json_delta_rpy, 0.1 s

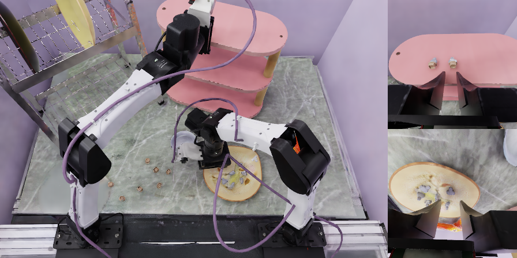R 237 -104 51, 0 -1 -100, 99 17 0, 40. L 481 -36 386, 93 -34 -13, -35 -94 -2, 26. Camera -174 7 947, 51 -2 -86, -1 -100 1

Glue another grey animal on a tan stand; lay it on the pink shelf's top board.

{"right": {"grip": 0.47}, "left": {"position": {"x": -20.9, "y": 11.0, "z": -12.5}, "rotation": {"roll": 3.3, "pitch": 2.4, "yaw": -2.9}, "grip": 0.31}}
